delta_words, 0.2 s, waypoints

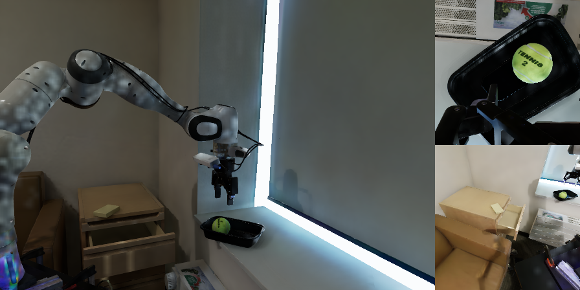R 30 352 1061, 0 100 -1, -47 1 88, 89. Camera 530, 0 13 99, 100 -2 0

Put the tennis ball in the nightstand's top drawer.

R left 4 down 19 away 1 tipaway 0 close 1
